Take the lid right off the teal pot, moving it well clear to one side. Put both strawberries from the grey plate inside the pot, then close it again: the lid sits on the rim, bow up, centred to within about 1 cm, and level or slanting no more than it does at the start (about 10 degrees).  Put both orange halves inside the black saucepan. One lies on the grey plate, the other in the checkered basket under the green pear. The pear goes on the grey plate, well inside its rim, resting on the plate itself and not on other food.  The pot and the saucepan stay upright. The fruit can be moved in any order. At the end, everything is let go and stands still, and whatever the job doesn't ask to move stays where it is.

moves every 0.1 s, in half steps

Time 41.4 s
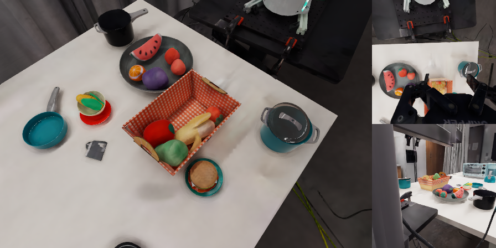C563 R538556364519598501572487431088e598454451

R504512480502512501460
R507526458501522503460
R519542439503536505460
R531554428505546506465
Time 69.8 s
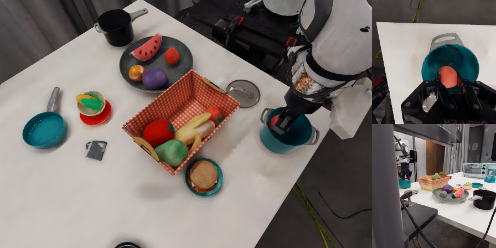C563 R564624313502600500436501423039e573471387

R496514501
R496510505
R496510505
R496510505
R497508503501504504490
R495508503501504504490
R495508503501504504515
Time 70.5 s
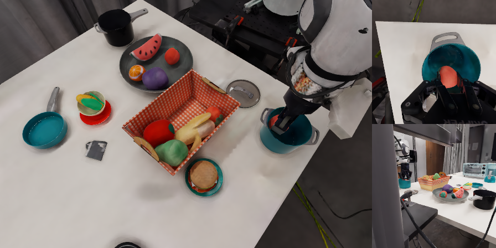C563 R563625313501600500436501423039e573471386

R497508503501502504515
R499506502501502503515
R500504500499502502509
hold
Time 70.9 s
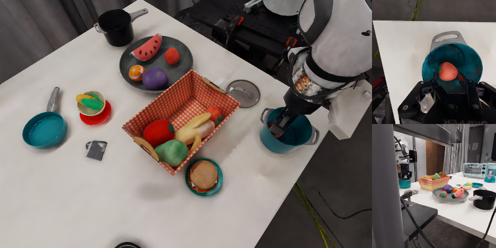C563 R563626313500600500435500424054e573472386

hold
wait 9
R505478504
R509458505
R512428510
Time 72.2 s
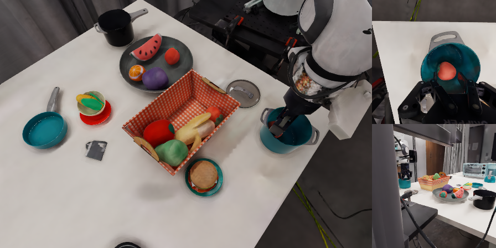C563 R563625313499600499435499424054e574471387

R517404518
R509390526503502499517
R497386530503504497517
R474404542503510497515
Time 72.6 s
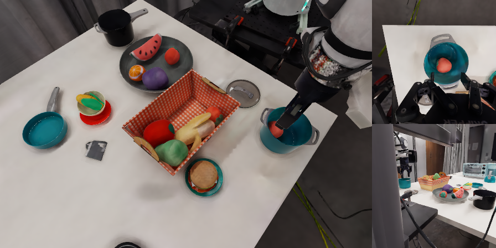C563 R563612313498600498433497425068e577465395

R456422553503516497505
R443446568504518495500
R439462575504520495500
R435470580504522495500
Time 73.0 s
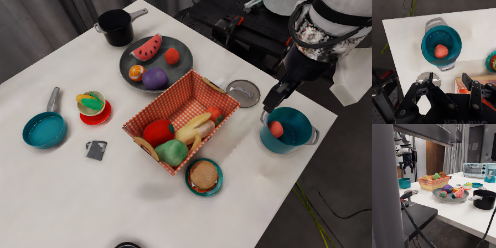C563 R554605320498600499426498433071e577460404

R437472581504522495500
R440472580502522494500
R442470580502522494500
R442470578501522496500
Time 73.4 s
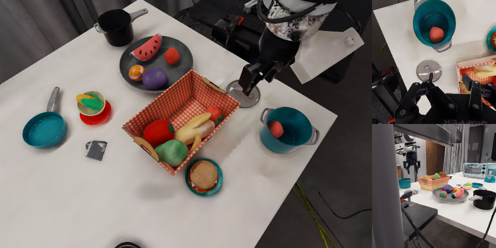C563 R543603330498600500418498443071e577458409

R442472578501522496500
R442472578501522496500
R441474576500522494500
R441478576500522494500
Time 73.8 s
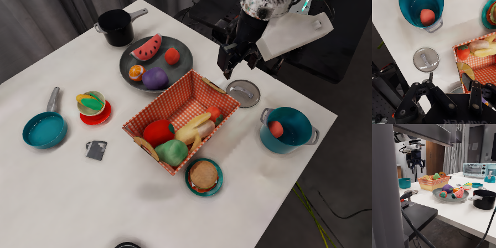C563 R532601341497600500411498454071e576456415

R441480576500522494500
R438484573500522494500
R436486570500522494500
R436494566500522494500
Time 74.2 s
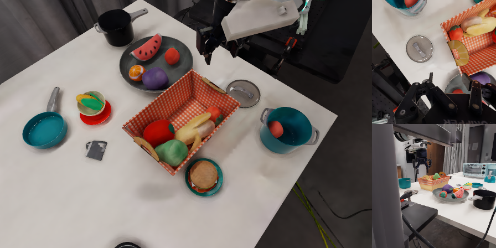C563 R521600351497600500406498466071e575456418

R438502566500522494500
R440512565500522494500
R441522563499522496500
R439530563499522496500
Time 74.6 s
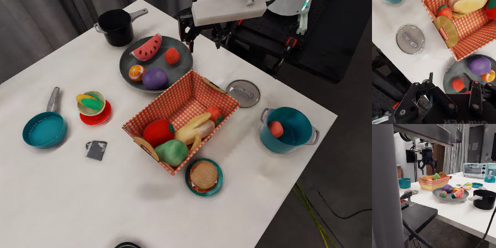C563 R511602361498600501402498478071e572456419

R437536560499522496500
R435540560497522495500
R432542558497520497500
R428542555497520497500
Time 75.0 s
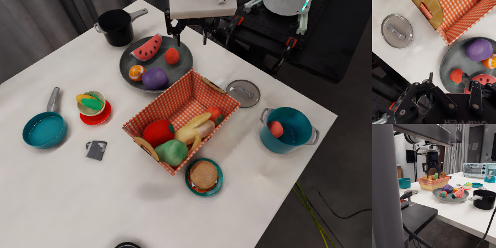C563 R502607371499600501400499491071e567458418

R428540551499520497500
R443530535499514497500
R447526528499512497500
R454522521499510497500
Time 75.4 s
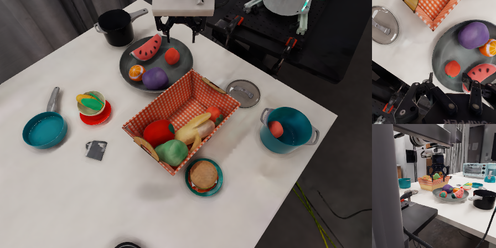C563 R495611378499600501400499500071e562460416

R456520522499510497500
R458518521499508497500
R467516513
R474514511496504499500
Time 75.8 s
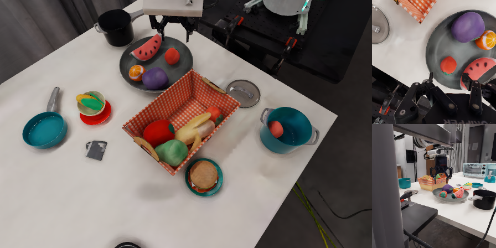C563 R491613382499600502400499506071e559461414

R479512508
R480512511496502499500
R480510511497502497500
R479510512497504497500
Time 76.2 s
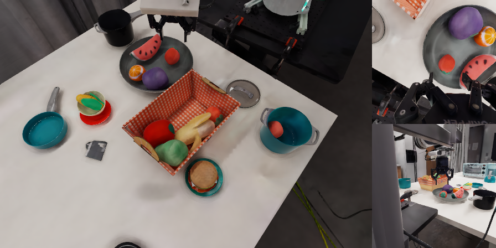C563 R489615384499600501400499508071e558462414

R479510512
R481508507
R485506502
R486504498
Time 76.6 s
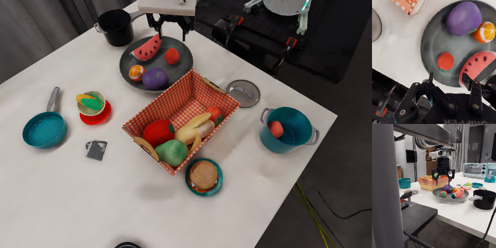C563 R488615386499600501401499510071e557462414

R489504496
R489504496
R490504497
R494502498
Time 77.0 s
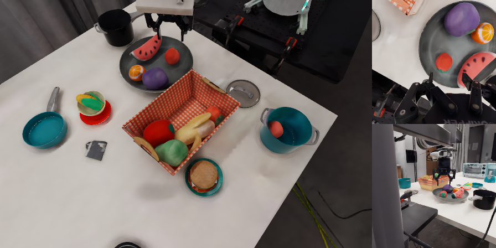C563 R487616386499600500400499509071e556463414

R499502497
R501500496
R506500495
R505498497
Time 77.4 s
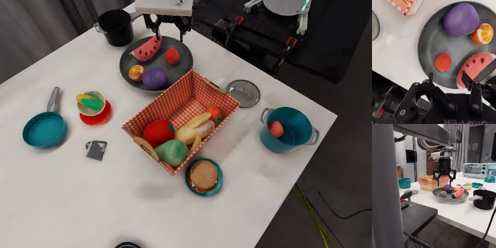C563 R487616385500600500400500509071e556463413

R504498499
R504498501
hold
hold
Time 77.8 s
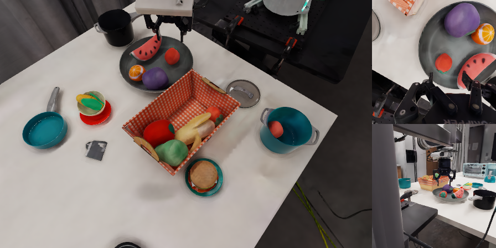C563 R487616385500600500400500509071e556463413

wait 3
R493512487500494500500
R486526477500486500500
R487548475500484500500
R489566482502486501500
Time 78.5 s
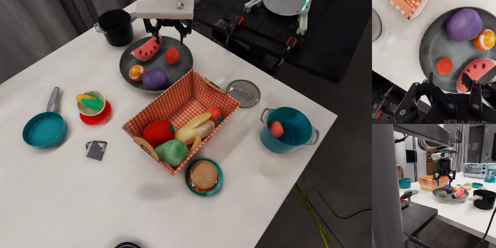C563 R487618382501600499400501504071e554465412

R488566490502492501500
R489564496501494503500
R487556500
R487546500
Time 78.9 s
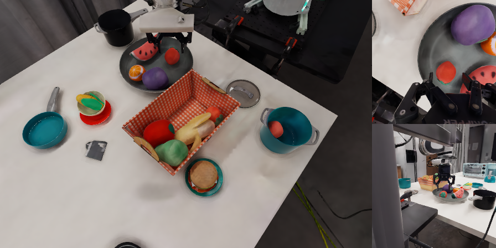C563 R487626382502600500400502501071e549469408

R487540500
R488534498
R488532498
R490526499
